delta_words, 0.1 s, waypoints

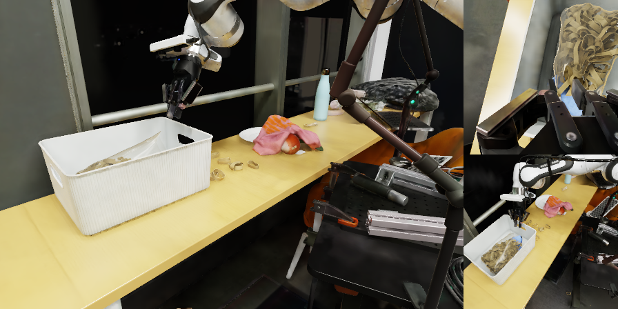R -160 210 816, -24 79 -56, -79 18 59, 26. Camera 430, 0 38 93, 100 0 0

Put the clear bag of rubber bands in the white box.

R right 4 up 4 away 1 tipnear 1 open 1
